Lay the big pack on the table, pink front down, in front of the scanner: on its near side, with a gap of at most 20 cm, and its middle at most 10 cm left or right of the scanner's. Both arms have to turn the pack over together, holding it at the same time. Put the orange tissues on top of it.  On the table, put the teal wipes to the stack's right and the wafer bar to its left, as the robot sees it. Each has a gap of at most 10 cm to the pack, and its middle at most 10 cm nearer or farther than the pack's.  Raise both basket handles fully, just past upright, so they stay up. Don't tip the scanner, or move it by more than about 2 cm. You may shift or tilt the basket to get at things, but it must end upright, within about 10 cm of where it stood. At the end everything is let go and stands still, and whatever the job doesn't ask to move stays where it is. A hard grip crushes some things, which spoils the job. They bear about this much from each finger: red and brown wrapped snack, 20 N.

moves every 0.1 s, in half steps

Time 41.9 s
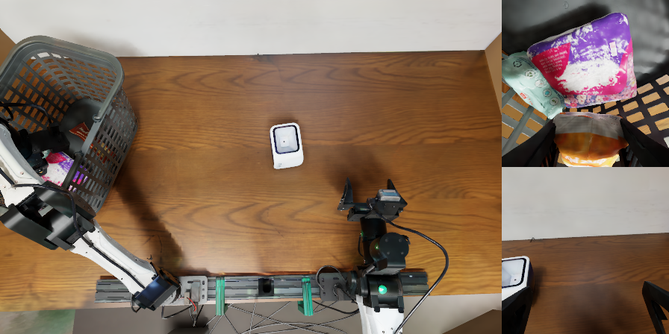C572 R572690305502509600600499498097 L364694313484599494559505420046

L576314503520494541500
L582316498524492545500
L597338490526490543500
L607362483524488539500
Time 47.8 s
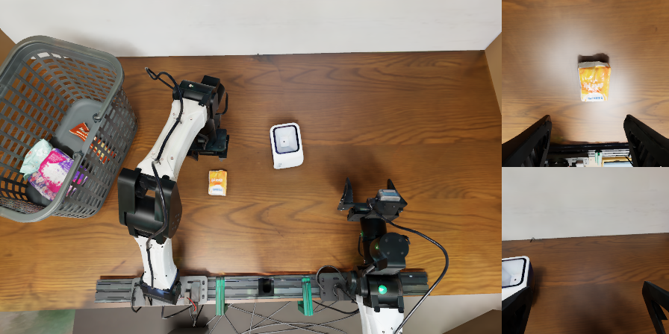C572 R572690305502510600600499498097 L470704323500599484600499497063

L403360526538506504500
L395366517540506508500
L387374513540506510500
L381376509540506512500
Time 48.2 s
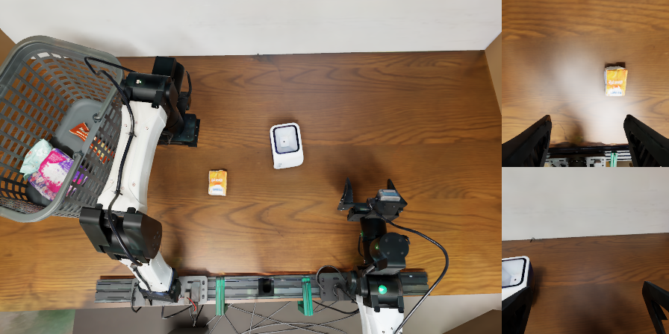C572 R572690305502510600600499498097 L454682326499600506600501498063

L372384504537504514500
L366392500535502516500
L358404494531500517500
L352412491527500517500
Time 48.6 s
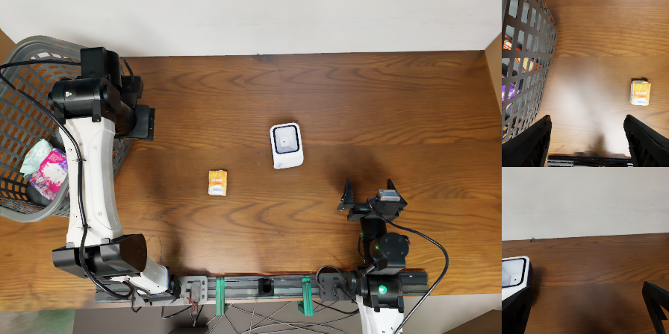C572 R572690305502510600600499498097 L432665326492596526600507503063

L344430487521500517500
L340446487515500515500
L338474487507506512500
L338502495500512510500
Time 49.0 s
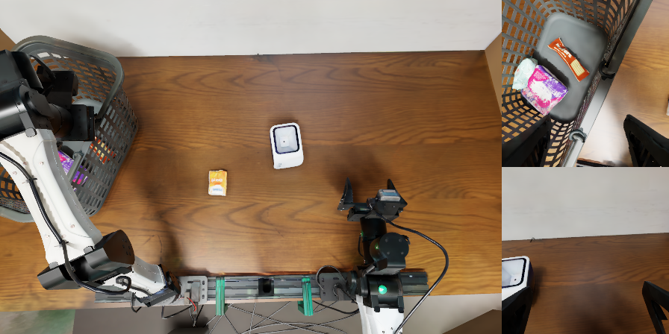C572 R572690305502510600600499498097 L404655322481592536598516512063

L342546499488522507500
L348570501482530507500
L358584502480536507500
L364590504480542509500
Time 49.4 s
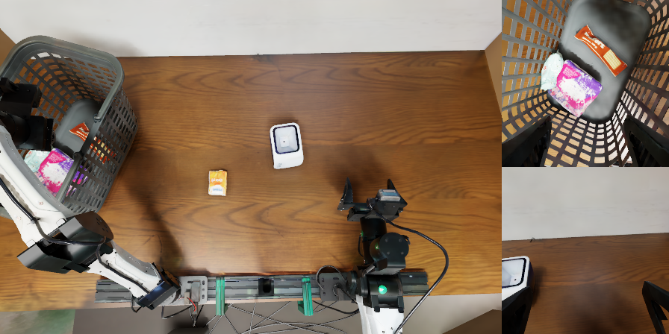C572 R572690305502510600600499498097 L379665319481594528598520502063

L374604506478544509500
L382616507478544509500
L399626509480540505500
L414632508482534503500
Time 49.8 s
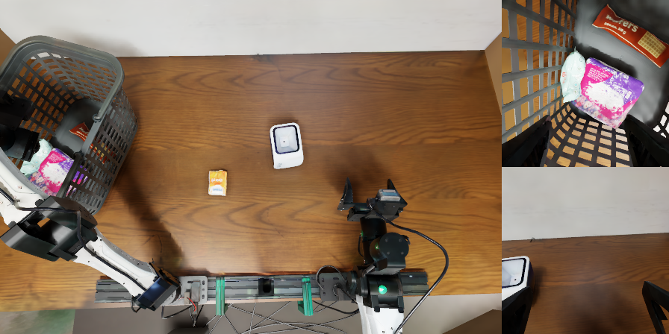C572 R572690305502510600600499498097 L361681321480595524595525482063

L444624505484524499500
L468616503486514495500
L484580499488508493500
L490552496492504494500
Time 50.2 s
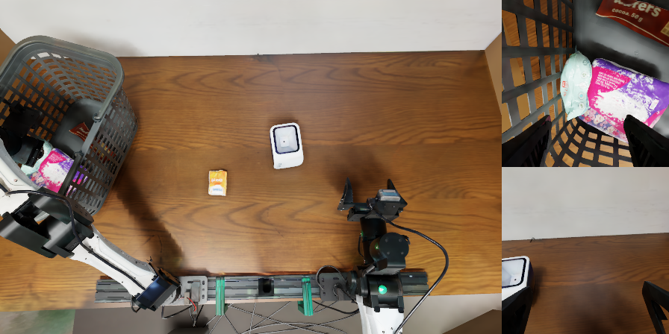C572 R572690305502510600600499498097 L356693323481596522593525475063

L490538496494502496500
L492536494494502496500
L492532494494502496500
L492530494494500496500
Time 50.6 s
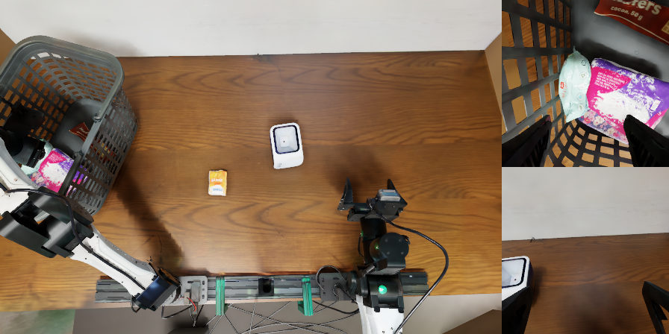C572 R572690305502510600600499498097 L356695323481596521593524473063

L492526496494500496500
L492522496
L494510496
L496496498
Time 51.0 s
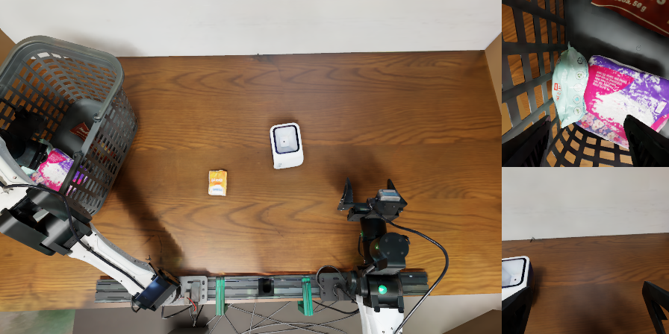C572 R572690305502510600600499498097 L355699322483597519594521473063

L498490500
L500490502
L500490502
L500492502
L500494502
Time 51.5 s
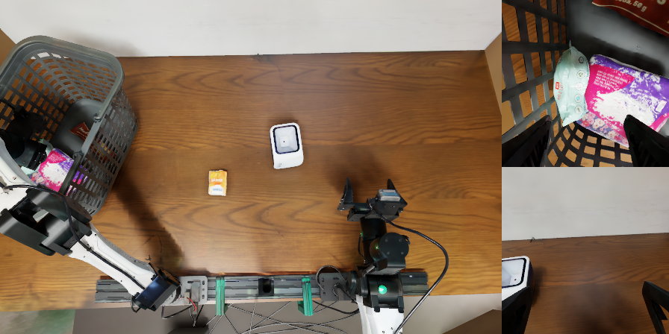C572 R572690305502510600600499498097 L355698322483597519594522473063

L500496502
L500496502
hold
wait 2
L498508508500500500495
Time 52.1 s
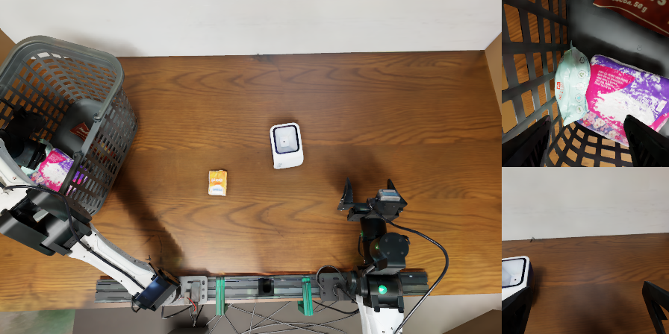C572 R572690305502510600600499498097 L355698322483597519594522473062

L493516514500500500495
L487536529500500500492
L480558539500498498492
L478570543500498498492
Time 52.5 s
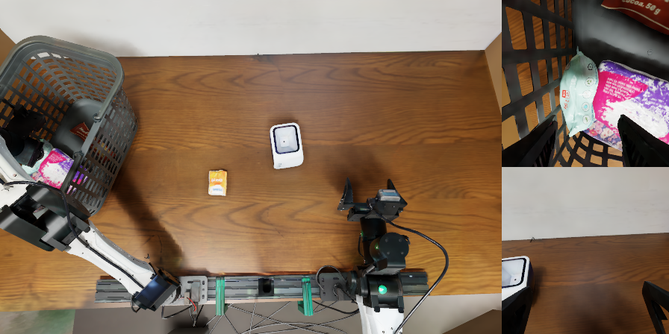C572 R572690305502510600600499498097 L352703325483597519594522473052

L482570545500498498495
L492556540
L498546534
L503544522
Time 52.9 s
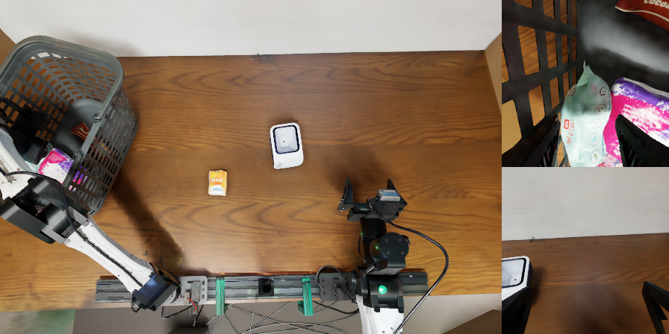C572 R572690305502510600600499498097 L349710329483597519594522473048

L507550514
L512560507
L516564497494498494500
L520562491492498492500
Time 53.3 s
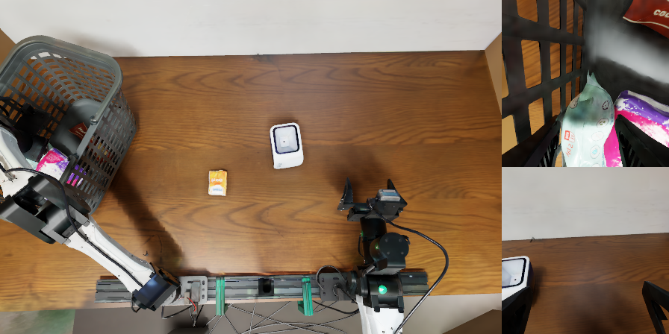C572 R572690305502510600600499498097 L347712332479595523593527474048

L520560491490498490500
L521558489490498490500
L521558489490498490500
L521558489490498490500
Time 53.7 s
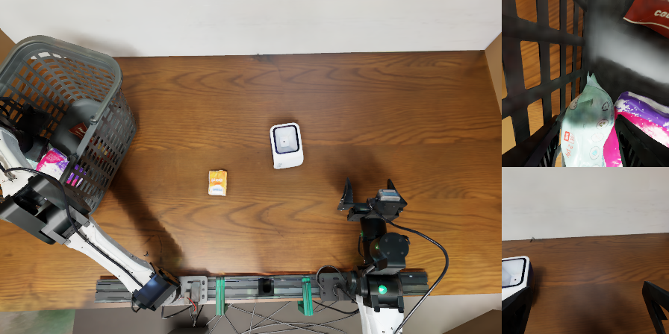C572 R572690305502510600600499498097 L347712332478595524593528474048

L521558489490498490500
L521554489488498489500
L521552487489500487500
L516542491492500490500
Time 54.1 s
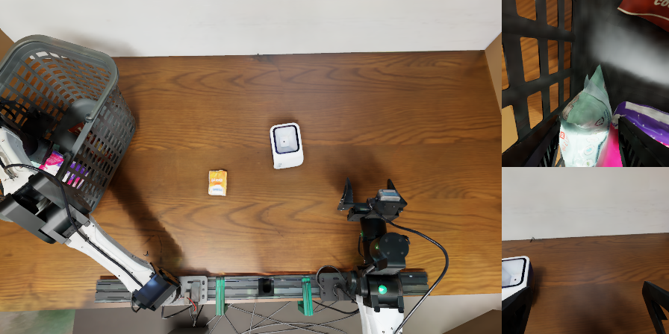C572 R572690305502510600600499498097 L348716331479596521593526474048

L510522498498500494500
L508516500
L508514500
L508514500
L508514500
L508514500
L508514500
L508514500
L508514500
L508514500
L508514500
L508514500
L508514500498502494495
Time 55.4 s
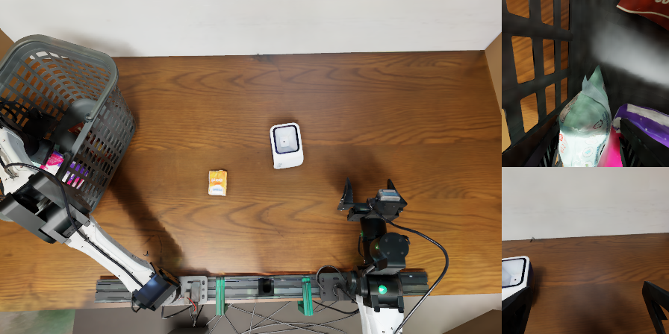C572 R572690305502510600600499498097 L349717331479596520593526475047

L508514500498502494495
L508514500498502494490
L510514500498502494490
L510514500498502494490
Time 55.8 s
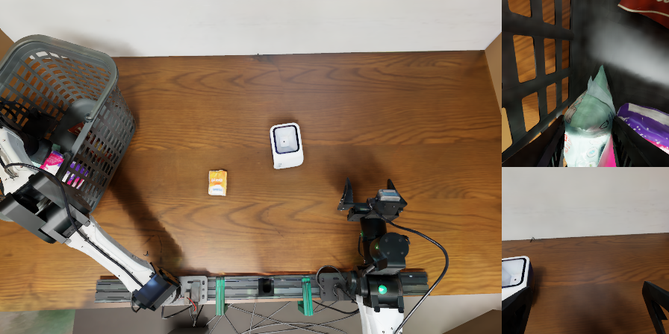C572 R572690305502510600600499498097 L348717331479596520593526475038

L510514500500502494490
L510514500500502494490
L510514500498502494495
L510514500498502494495
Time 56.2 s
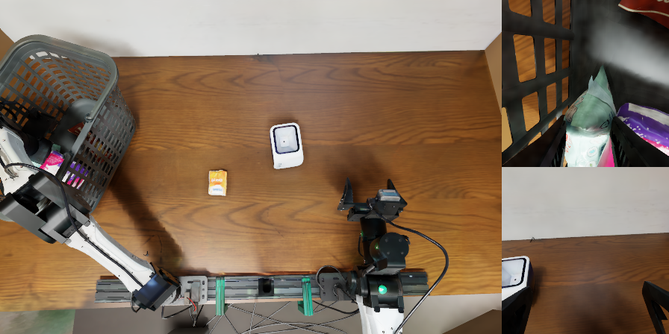C572 R572690305502510600600499498097 L348717331479596520593526475037

L510514500498502494495
L510514500500502494505
L510514500500502494500
L510514500498502494500
L510514500498502494500
L510514500500502494500
L510514500500502494500
L510514500498502494500
L510514500498502494500
L510514500500502494500
L510514500500502494500
L510514500498502494500
L510514500498502494500
L510500502500502498500
L512484505500502502500
L512470505502502506500
L512458507502504508500
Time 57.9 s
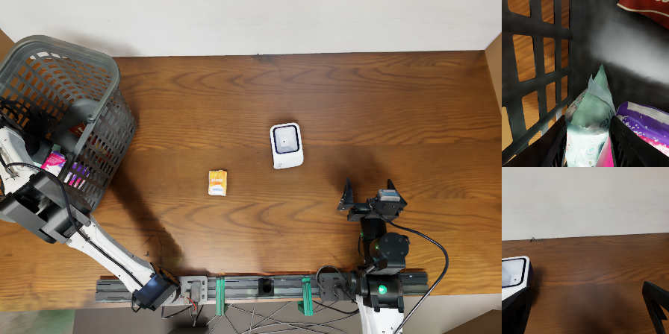C572 R572690305502510600600499498097 L349717330478596519593527475036

L512440511506504510500
L511422513509502514505
L515386517519500517500
L517352523527498519505
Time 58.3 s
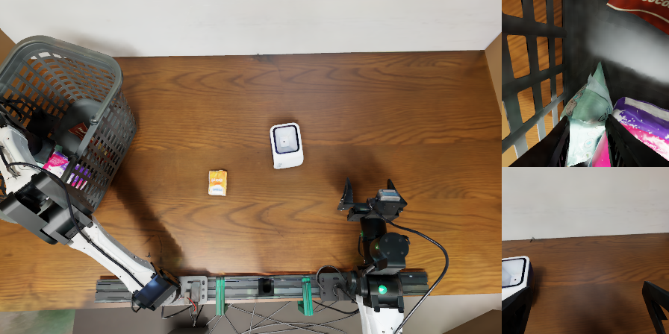C572 R572690305502510600600499498097 L352715330476596517593527474030

L521310531543496520505
L524274537557492521505
L530248539567492521505
L538242542571494519505
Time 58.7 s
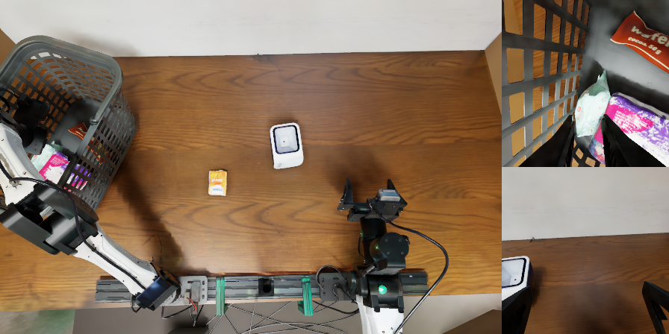C572 R572690305502510600600499498097 L355695333471590531592535484023

L556254543571498515505
L570264539570502511505
L589272534568506505505
L601274529568508501505
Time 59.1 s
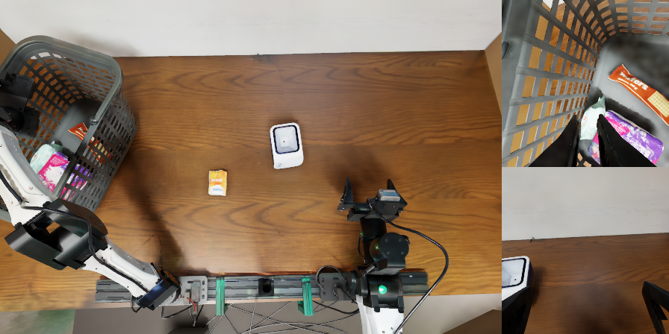C572 R572690305502510600600499498097 L363675338470581550592538494017

L617282523566510497505
L629288520564512493505
L644304512559516487505
L652314507557518483505
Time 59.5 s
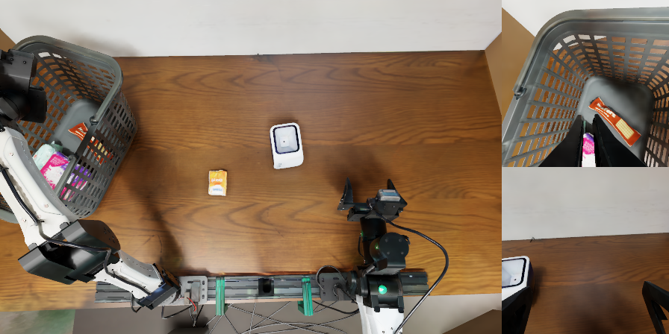C572 R572691305502510600600499498097 L382653343479568570595530499009

L662332499551520478505
L671346492545522474505
L677368486539526472505
L679388478533528469505
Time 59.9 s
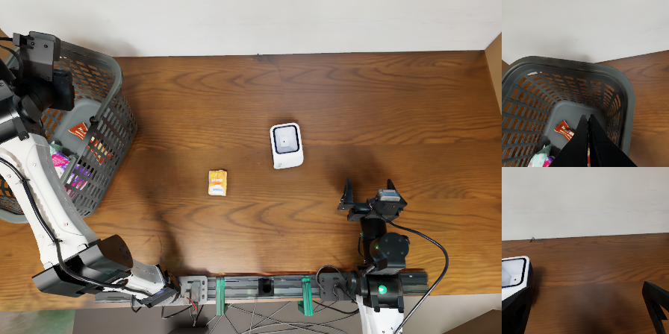C572 R572691305502510600600499498097 L403643346495561579598517493003

L679410474525530471505
L677420472523532473505
L674432468519532475500
L670442466519532477500
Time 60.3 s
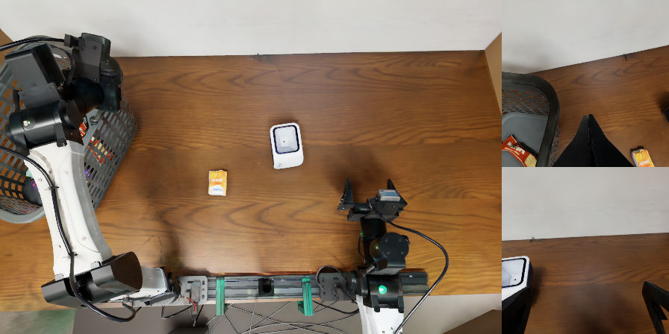C572 R572691305502510600600499498097 L434645346521560577597497476000

L666450465517534479500
L660456463515534481500
L656464461513534481500
L652468461513534481500
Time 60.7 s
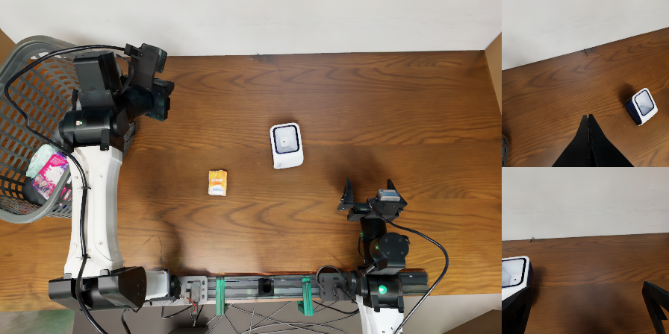C572 R572691305502510600600499498097 L460652345541561567590485459000

L648472459513532481500
L644474458511532480500
L640480456509530480500
L638482458509528480500
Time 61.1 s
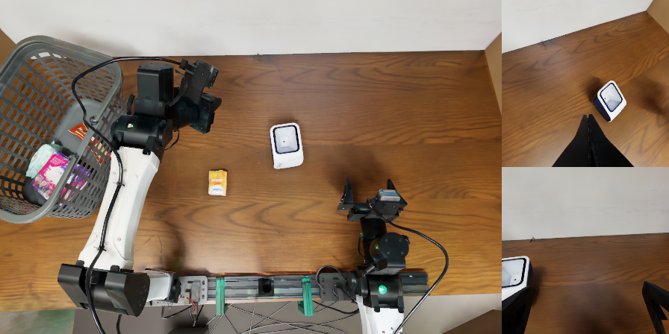C572 R572691305502510600600499498097 L485662341556561555580476445000

L636494458503524480500
L634504460499522478500
L628518462495518478500
L624528462489514479500
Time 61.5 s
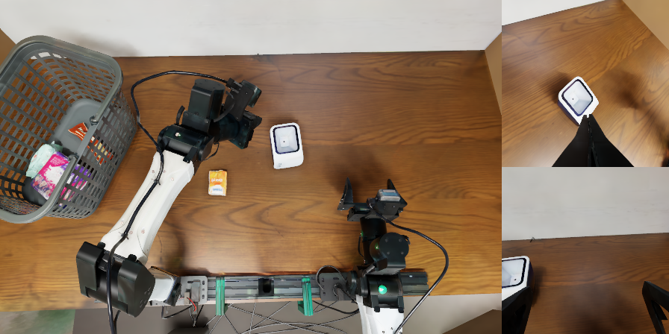C572 R572691305502510600600499498097 L505673335566561544571467438000

L618532459485508479500
L614532459485504479500
L604538457479496479500
L596542456477492481500
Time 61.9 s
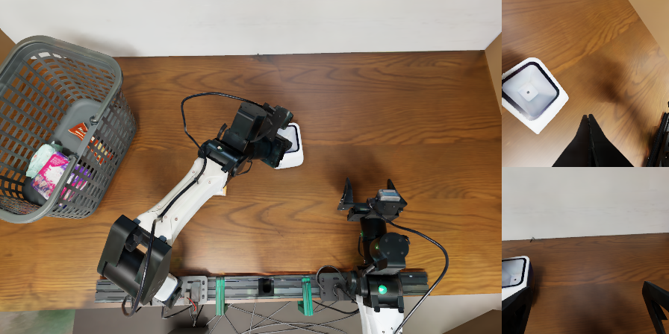C572 R572691305502510600600499498097 L525690327572562530565454440000

L586544456471484481500
L578546455467478482500
L566540451457470482500
L560534451449464482500
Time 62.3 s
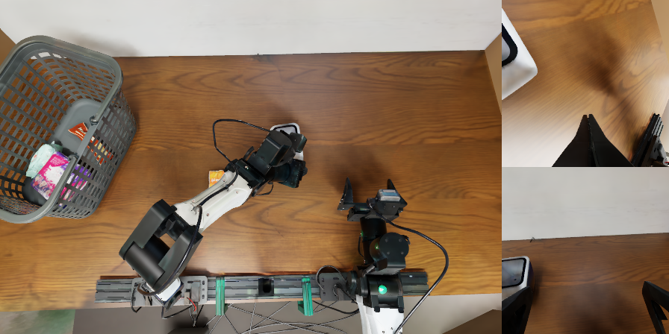C572 R572691305502510600600499498097 L538711314572567519568438462000

L558524451447460480500
L560520451449456478500
L566510457459458480500
L570502467467460480500
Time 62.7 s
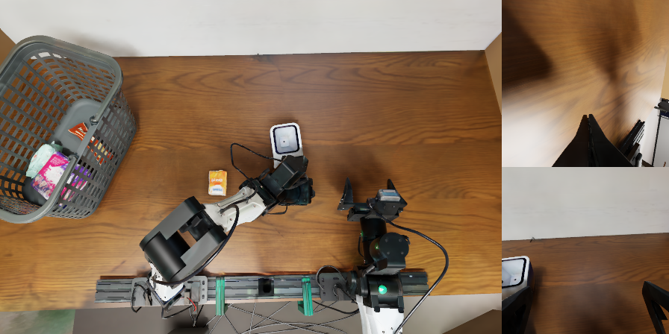C572 R572691305502510600600499498097 L545723303571569513570430491000

L556492493483470483500
L538488512495478484500
L523484523505488486500
L519482525511494486500
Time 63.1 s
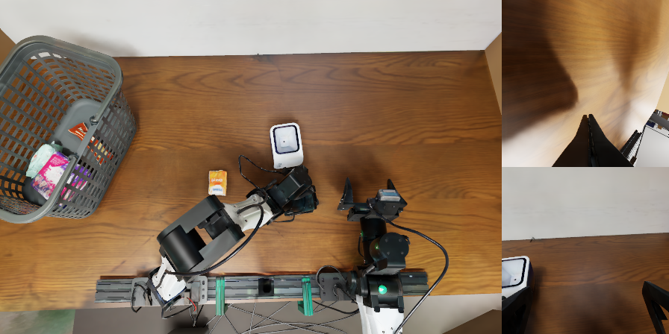C572 R572691305502510600600499498097 L549732299570570513570429508000

L521466523513498487500
L523452525513498487500
L525440527515498487500
L527436527515500485500
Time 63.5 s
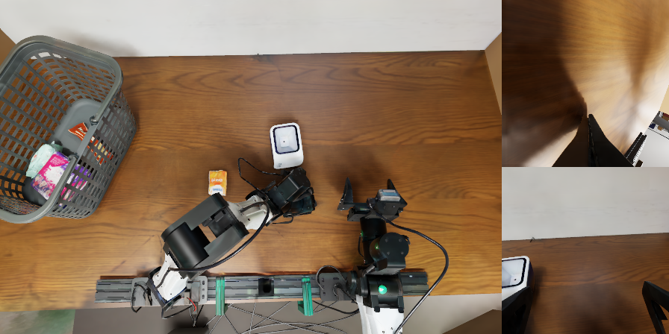C572 R572691305502510600600499498097 L548735299570571513570429509000

L527436527515500485500
L527436527515500485500
L527438525515500485500
L525442523513500487500
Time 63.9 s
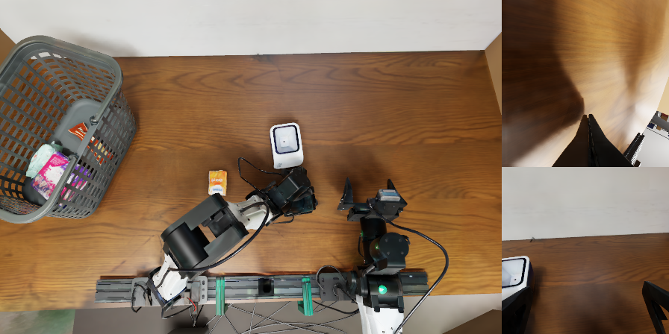C572 R572691305502510600600499498097 L549733300571569514569428508000

L521448521511500488500
L515460517508500492500
L508480508504500496500
L502496502
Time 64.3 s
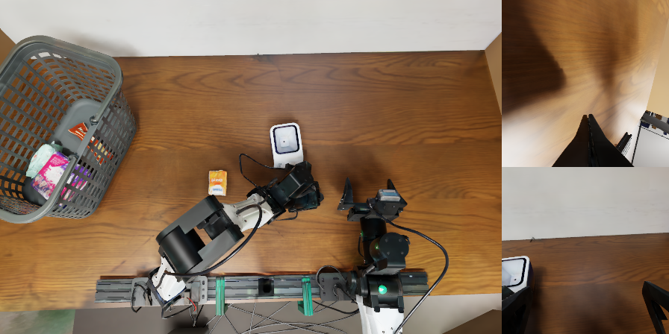C572 R572691305502510600600499498097 L552727302574565517565424505000

hold
hold
L482488495500500500540
L464472490500500500540
L427446483502500502540
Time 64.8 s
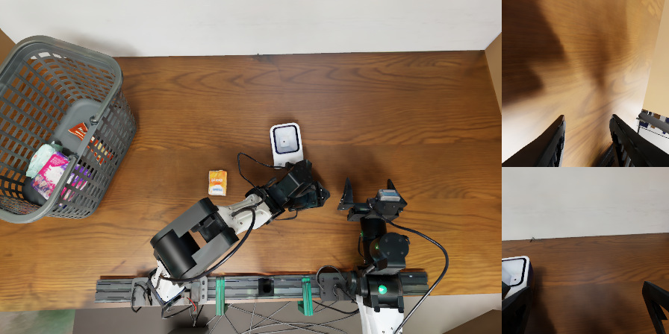C572 R572691305502510600600499498097 L550722302575563519564423504044

L389438475500500506525
L365432478502498510515
L361426478504498510500
L359428484507498512500
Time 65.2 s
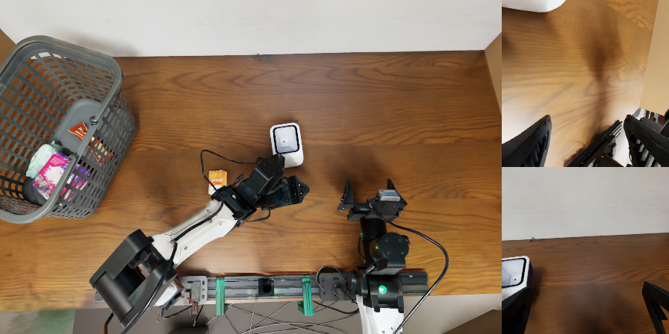C572 R572691305502510600600499498097 L529705301571566525567426505063

L358434488509498512500
L358442492511494517500
L360446494511494519500
L364446502511490523500
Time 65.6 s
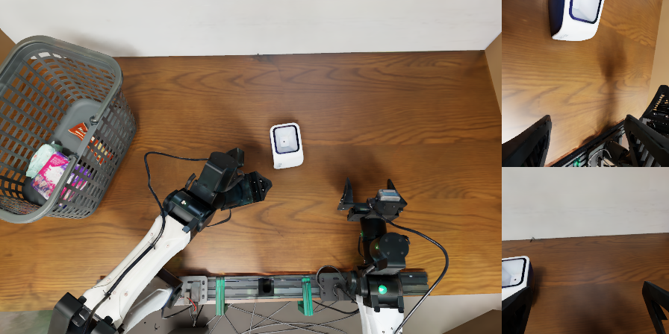C572 R572691305502510600600499498097 L503693300562571533573433508063

L369434514515488523500
L373422522519488523500
L367424524517486525500
L365430526515482529500
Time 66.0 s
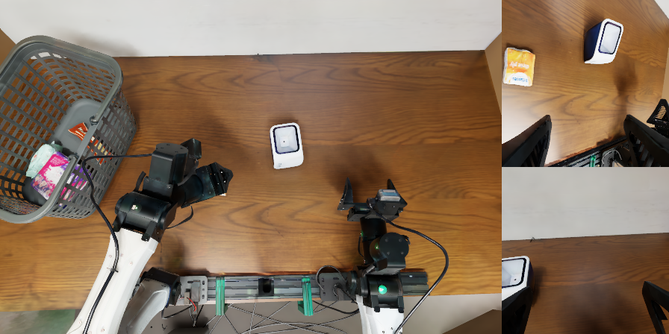C572 R572691305502510600600499498097 L479679302548575545580441514063

L363434528513482531500
L361440526510482535500
L359444528506484536500
L355454529500486536500
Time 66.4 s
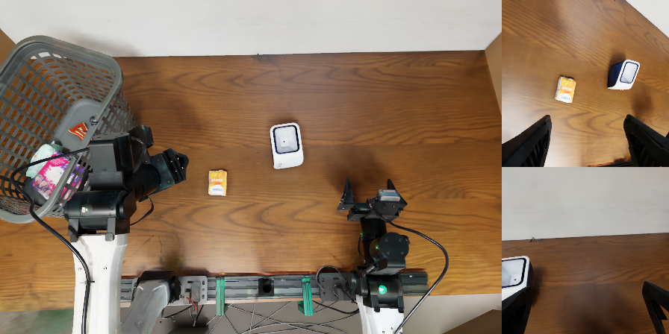C572 R572691305502510600600499498097 L455666306527579556585454524063

L353460529496486536500
L349466529494490536500
L347468527492494538500
L343480527490500538500
